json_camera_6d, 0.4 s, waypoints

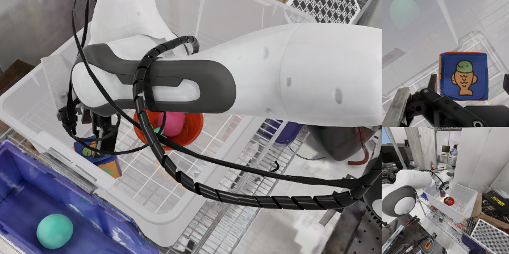R -200 26 853, -32 67 67, -39 -74 55, 88. Camera 840, 0 -56 -83
{"arm": {"position": [-0.200, 0.026, 0.853], "rotation": [-0.862, 0.091, -0.498, -0.394, -0.739, 0.546], "gripper": 0.088}}

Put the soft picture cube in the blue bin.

{"arm": {"position": [-0.195, 0.062, 0.903], "rotation": [-0.866, 0.086, -0.493, -0.385, -0.743, 0.547], "gripper": 0.088}}
